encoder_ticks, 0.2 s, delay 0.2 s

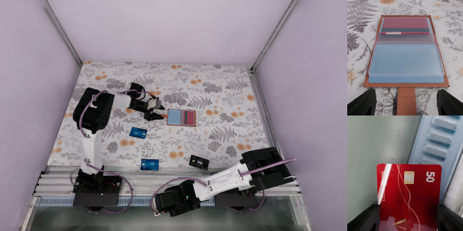R joints 105 91 43 -27 -1 -3, -73 -20 18, -7 24 -97, 96 29 0, 53. L joints -18 125 70 -9 60 60, 365 33 37, -6 -89 -45, -100 6 1, 58. Camera -110 4 850, 49 -4 -87, 0 -100 4
3239,3086,2535,1737,2041,2016,53,1839,3471,2846,1941,2729,2736,58

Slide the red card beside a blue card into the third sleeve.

3237,3043,2583,1640,2043,2014,48,1839,3471,2846,1941,2729,2736,58
